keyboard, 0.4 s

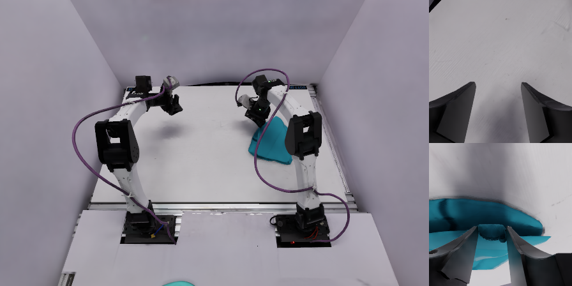R 213 793 591, -13 98 13, 42 -7 91, 37. L -197 722 650, 67 52 54, 62 2 -78, 61. Camera 859, -2 86 51, 100 2 0

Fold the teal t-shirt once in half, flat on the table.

R> a3 f10 k1 x37
